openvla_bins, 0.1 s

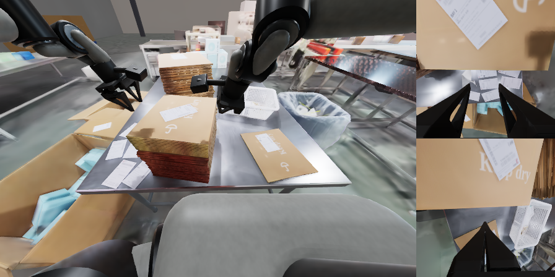R 46 -91 388, -21 38 90, 7 -92 40, 0. L -263 -125 418, 24 62 74, -15 78 -61, 54. Base. Camera 499, 0 -69 -72

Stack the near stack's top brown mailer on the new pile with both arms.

128 126 136 129 128 129 0 129 127 136 129 128 128 36 128 128 128
